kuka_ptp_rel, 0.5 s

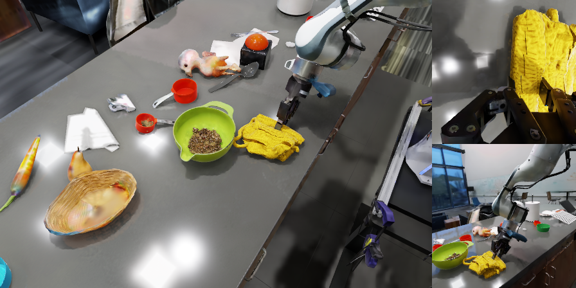R joints 15 9 -2 -141 65 142 -38, 454 196 25, 1 57 -82, 7 82 56, 37. Camera 292 832 743, 33 -51 -80, -84 -55 0

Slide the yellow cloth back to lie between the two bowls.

PTP_REL {A1 -4.16, A2 -0.15, A3 -3.73, A4 0.16, A5 -4.67, A6 -4.06, A7 -2.60}
GRIP(0.0)
